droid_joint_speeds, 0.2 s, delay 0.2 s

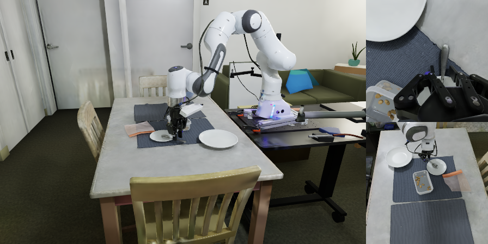R joints 14 39 6 -105 -7 143 72, 598 218 30, -2 -1 -100, 75 67 -2, 40. Camera 773 1349 574, -16 -91 -37, -98 17 0

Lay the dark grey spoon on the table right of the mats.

[0.00, 0.01, 0.00, 0.00, 0.00, 0.01, 0.00, 0.55]
